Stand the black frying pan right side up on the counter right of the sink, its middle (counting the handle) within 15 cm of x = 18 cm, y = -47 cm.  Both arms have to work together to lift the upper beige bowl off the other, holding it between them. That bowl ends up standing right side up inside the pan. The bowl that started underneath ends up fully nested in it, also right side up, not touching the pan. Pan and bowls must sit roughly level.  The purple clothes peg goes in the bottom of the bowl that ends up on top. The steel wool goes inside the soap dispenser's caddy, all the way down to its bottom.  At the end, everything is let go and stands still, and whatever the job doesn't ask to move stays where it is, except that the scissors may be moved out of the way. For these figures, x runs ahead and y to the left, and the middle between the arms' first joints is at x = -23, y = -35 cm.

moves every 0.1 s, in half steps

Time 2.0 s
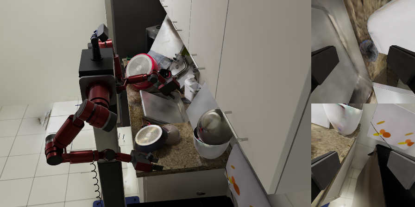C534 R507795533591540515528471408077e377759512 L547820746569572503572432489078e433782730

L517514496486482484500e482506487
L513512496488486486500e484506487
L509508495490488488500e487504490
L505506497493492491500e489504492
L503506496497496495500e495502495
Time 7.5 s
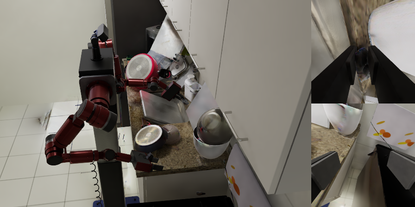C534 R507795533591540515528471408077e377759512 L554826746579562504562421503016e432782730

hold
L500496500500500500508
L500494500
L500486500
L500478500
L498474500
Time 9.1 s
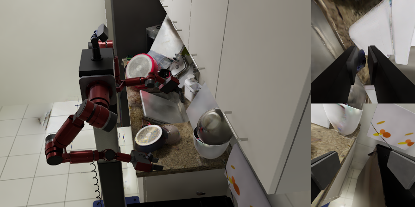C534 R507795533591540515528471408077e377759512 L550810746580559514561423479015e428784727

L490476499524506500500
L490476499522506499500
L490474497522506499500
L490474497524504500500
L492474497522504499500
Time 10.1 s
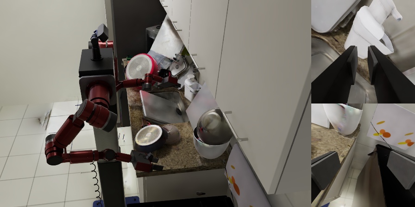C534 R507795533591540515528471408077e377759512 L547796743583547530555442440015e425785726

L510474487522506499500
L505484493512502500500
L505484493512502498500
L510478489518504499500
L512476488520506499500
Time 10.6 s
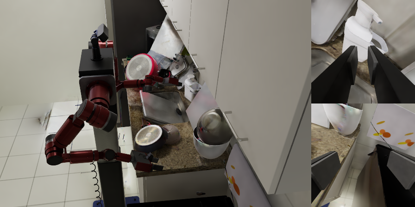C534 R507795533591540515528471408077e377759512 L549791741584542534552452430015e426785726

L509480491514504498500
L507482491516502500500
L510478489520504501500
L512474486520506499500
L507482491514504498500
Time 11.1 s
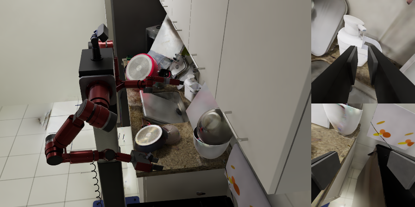C534 R507795533591540515528471408077e377759512 L552785738586535537549466420015e429784726

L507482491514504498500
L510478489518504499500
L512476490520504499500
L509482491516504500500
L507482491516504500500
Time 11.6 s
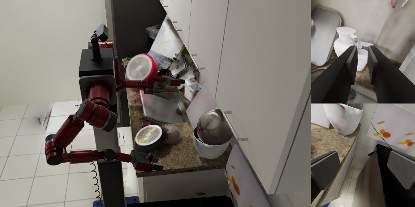C534 R507795533591540515528471408077e377759512 L554780735588528539545479413015e432783727

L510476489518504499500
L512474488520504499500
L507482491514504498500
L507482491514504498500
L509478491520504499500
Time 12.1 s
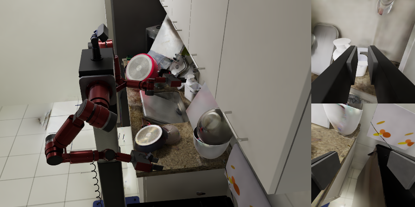C534 R507795533591540515528471408077e377759512 L556775732590521539541494409015e434782729

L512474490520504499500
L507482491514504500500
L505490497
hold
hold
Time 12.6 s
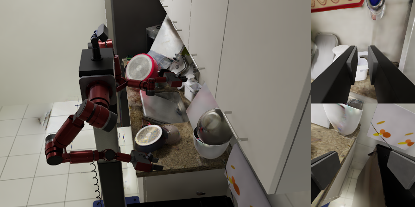C534 R507795533591540515528471408077e377759512 L558772730590518539539502408015e436782730

hold
hold
L495510503492494501540
L491524505483490504540
L491528503481490505525
L493520503486492502505
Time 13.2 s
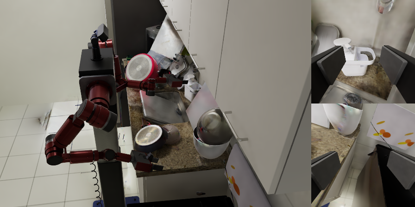C534 R507795533591540515528471408077e377759512 L556776732587524542545493411056e436782726

L493520503486492502500
L493526505483492506500
L493528503481490505500
L493520503486492502500
L493520503486494502500
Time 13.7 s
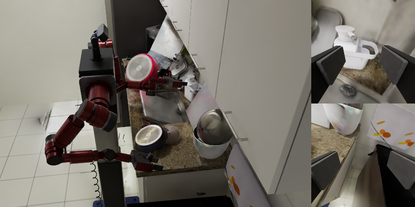C534 R507795533591540515528471408077e377759512 L555782733584532545551483416056e436781722

L491526505483492504500
L491526505481490505500
L493520503485492504500
L494518501488492502500
L493526503483490504500
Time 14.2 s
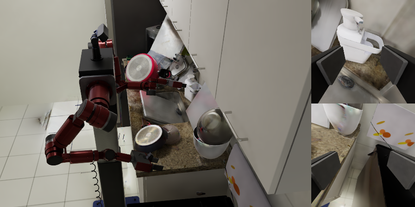C534 R507795533591540515528471408077e377759512 L552789734578542546559472424056e435781718

L491528505481490505500
L493518503485492504500
L495518503486492502500
L493524503483492504500
L491526505481490505500
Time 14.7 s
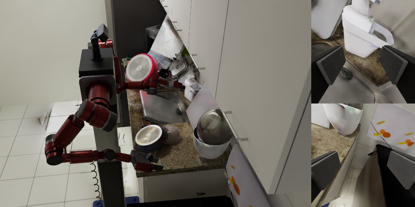C534 R507795533591540515528471408077e377759512 L550795735573553545566464434056e436780715

L493518503486492502500
L495518503488492502500
L491526505483490506500
L491526503481490505500
L496518501486494502500
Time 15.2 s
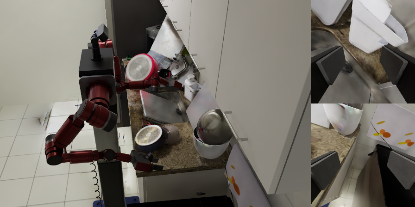C534 R507795533591540515528471408077e377759512 L549801736567561542573458446056e437778712

L495518503486494502500
L493524505483490504500
L493526505483490504500
L493522503485492504500e506500513
L493522503485492504500e506500515
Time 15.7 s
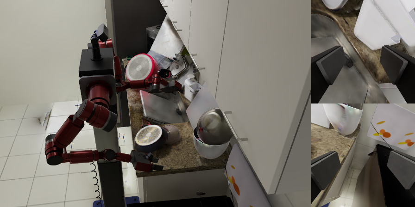C534 R507795533591540515528471408077e377759512 L547808737562569537578453458056e438778713

L495522505486492502500
L493526505485490504500
L493524505485492504500
L495522503486492502500
L495524505485492504500
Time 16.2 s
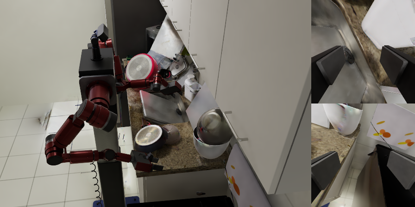C534 R507795533591540515528471408077e377759512 L545814738557576532582451471056e439777713

L493526505483492504500
L495526505483490504500
L493528505485490504500e506500515
L495526505485492504500e504500517
L495526507485492504500
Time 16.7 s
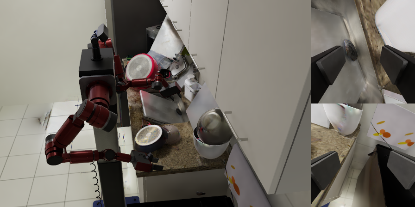C534 R507795533591540515528471408077e377759512 L543822739552582524586450486056e441777715

L495524505486492502500
L495516503491496503500
L495514503491494503500
L497518504490494502500
L497520504490494502500
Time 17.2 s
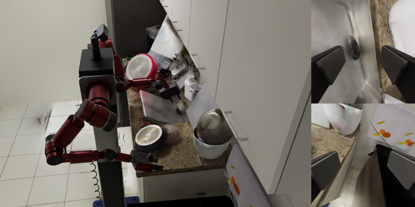C534 R507795533591540515528471408077e377759512 L542827740548586518587452495056e442776716

L497516506491494503500
L495514503491494503500
L497514504492496501500
L498512502494498501500
L497510504496496501500
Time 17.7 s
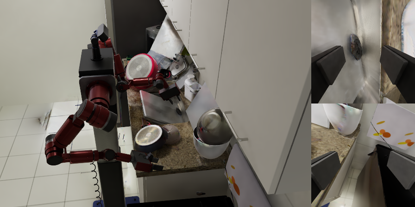C534 R507795533591540515528471408077e377759512 L541831741546587514588453502056e443776718

L498510502494496501500
L498510502494498501500
L498508502496498501500
L498508502496496501500
L500506502
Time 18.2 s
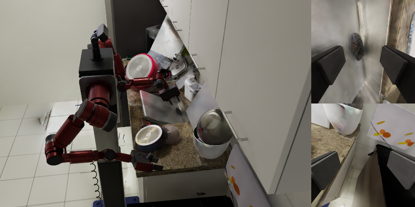C534 R507795533591540515528471408077e377759512 L541833741545589511589454507056e443776718

L500506502496498501500
L498506502
L500504502
L500504500498498500500
L498506502496498501500
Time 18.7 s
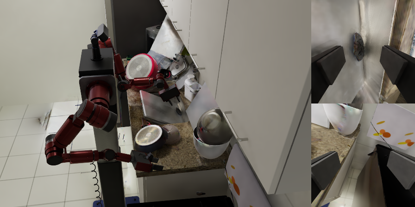C534 R507795533591540515528471408077e377759512 L541834741545589510589455509056e443775719

L498506502
L500504502498498500500
L500504500
L498504500498498502500
L498506502496498501500
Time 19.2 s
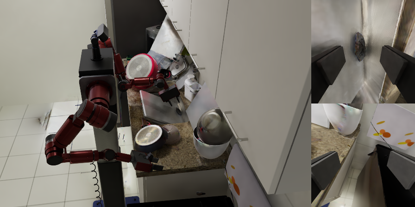C534 R507795533591540515528471408077e377759512 L540836741544590508589456511056e444775719

L500504502
L498504502498498500500
L498504500
hold
hold
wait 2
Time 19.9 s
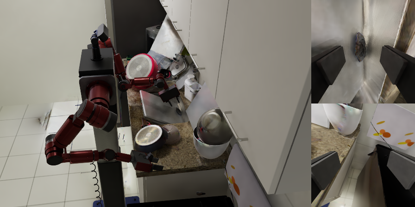C534 R507795533591540515528471408077e377759512 L540836742544590507589456513056e444775720

L502510502500502502472
L503518505500504502472
L505518509500504502487
L503516507
L503510507
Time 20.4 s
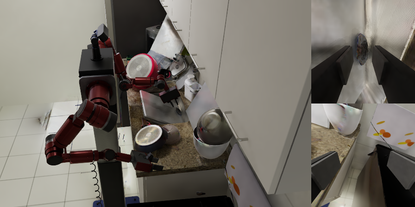C534 R507795533591540515528471408077e377759512 L541841743543590505590457511030e445775722

L501510504
L503512505500502500500
L503512505
L501510504500502500500
L502508502
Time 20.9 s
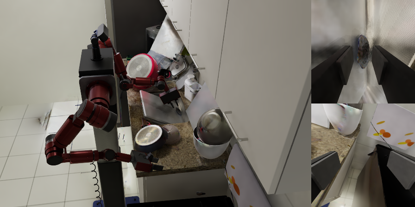C534 R507795533591540515528471408077e377759512 L541844743543590505590457510029e445775724

L501508504500502502500
L501506504
L503504505
L502506502
L502506500
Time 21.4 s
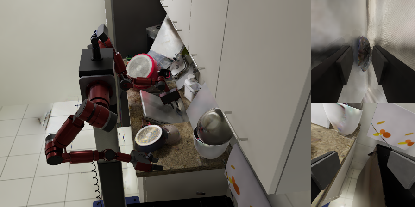C534 R507795533591540515528471408077e377759512 L542846744542591504590458509029e446774725

L502504500
L500504502
L500504502
L500504500
L502504500500502500500
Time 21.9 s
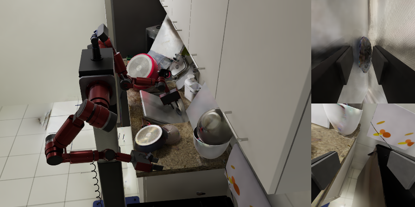C534 R507795533591540515528471408077e377759512 L542847744542591504590458509029e446774726

L502504500
L502504502
L500504500
L500504500
L500506500
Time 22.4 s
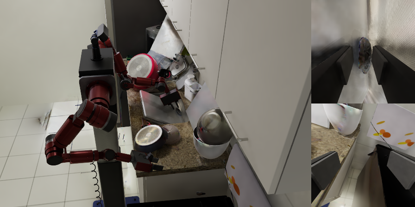C534 R507795533591540515528471408077e377759512 L542848744542591504590458509029e447774726

L500506502
hold
hold
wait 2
L502502500
L506504501
